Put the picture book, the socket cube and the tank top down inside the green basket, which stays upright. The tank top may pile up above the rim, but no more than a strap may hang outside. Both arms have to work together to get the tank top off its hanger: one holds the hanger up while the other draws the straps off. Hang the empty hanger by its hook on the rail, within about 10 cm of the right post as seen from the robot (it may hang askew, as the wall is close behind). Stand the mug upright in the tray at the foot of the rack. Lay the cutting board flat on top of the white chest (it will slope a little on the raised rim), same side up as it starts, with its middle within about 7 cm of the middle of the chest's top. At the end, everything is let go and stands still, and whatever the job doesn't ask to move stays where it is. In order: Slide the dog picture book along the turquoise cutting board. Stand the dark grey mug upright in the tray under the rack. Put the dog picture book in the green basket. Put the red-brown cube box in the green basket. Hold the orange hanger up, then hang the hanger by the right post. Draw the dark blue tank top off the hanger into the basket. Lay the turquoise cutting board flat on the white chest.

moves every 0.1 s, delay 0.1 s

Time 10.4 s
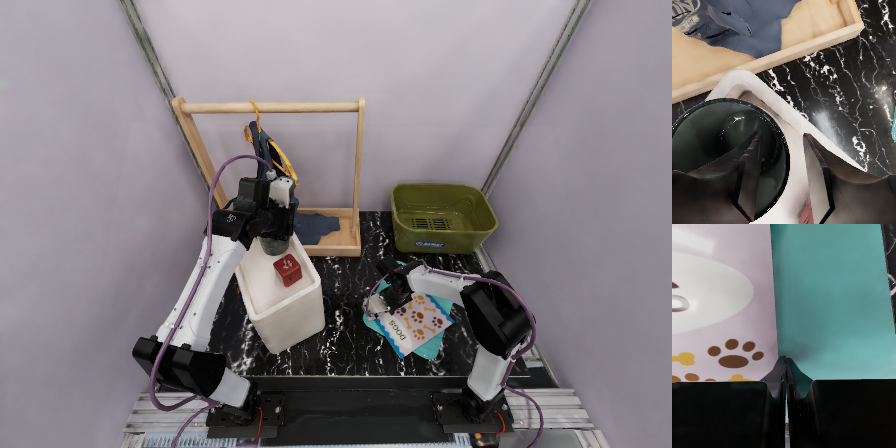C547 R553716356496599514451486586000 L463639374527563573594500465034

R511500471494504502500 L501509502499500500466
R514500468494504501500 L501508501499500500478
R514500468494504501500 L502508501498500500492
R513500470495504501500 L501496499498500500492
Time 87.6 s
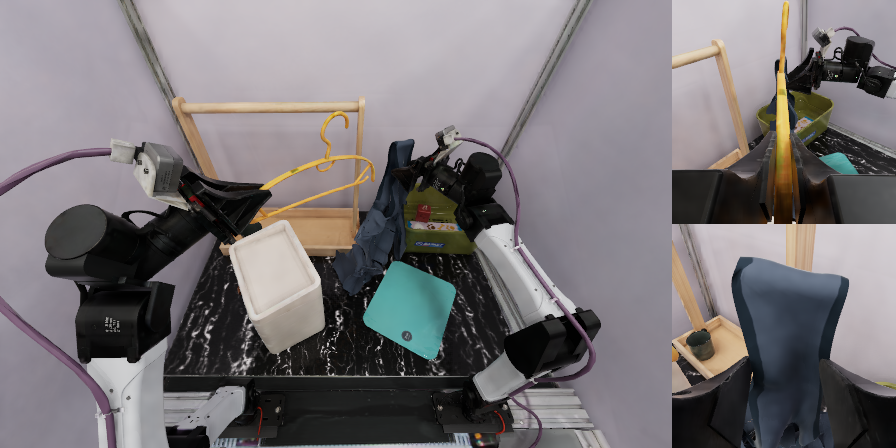C547 R543600397435490575576499565056 L471564329572475565568504427011

R503494503502498501490 L491498508492499498490
R502494502502497501490 L492499510493499497490
R501495501501497501490 L493502511492499497490
R501495501501497501490 L493501512492499497490
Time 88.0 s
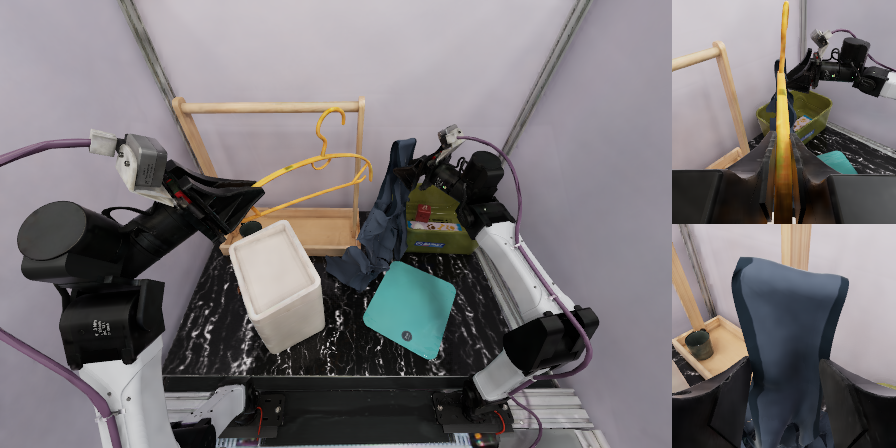C547 R545600398435490575576499565056 L470561327572476564567504426011

R501494502 L491499512493498497490
R501495501 L491500512493498497490
R500495500 L492504514493498497490
R499496499 L494505514493498497490
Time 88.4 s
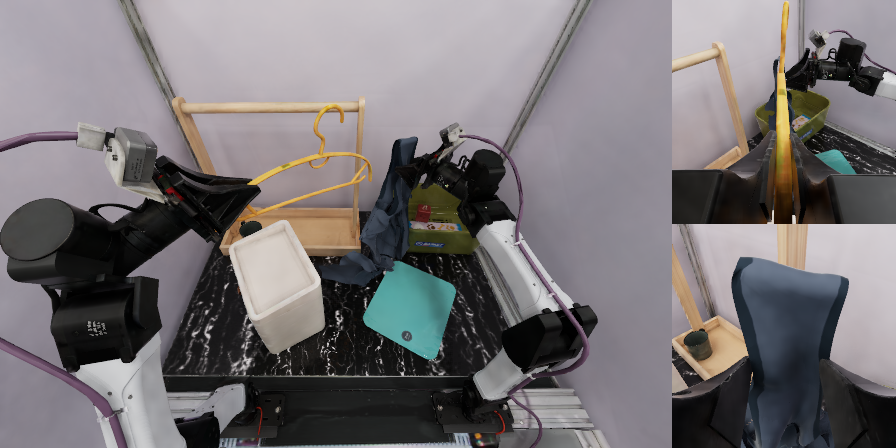C547 R546599399435490575576498566056 L469559325573476564567504426011

R498496498 L495506516493497497490
R497496498 L494506517494497496490
R498496499 L494506517494497496490
R499496499 L493507518494496496490
